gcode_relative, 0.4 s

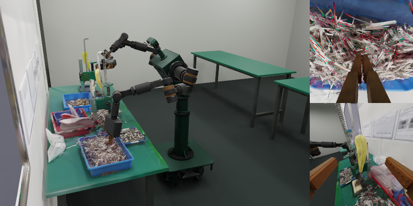R 698 120 398, 37 92 -7, 91 -38 -15, 72. L 750 634 70, 21 6 -98, -26 96 0, 2. Base. Camera 953 2086 845, -30 -89 -34, -95 32 0

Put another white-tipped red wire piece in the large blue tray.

T1 G91 G1 X0.0 Y0.0 Z0.0 A0.0 B0.0 C0.0 S71.8
T2 G91 G1 X0.5 Y-0.4 Z0.2 A0.0 B0.0 C0.0 S21.7
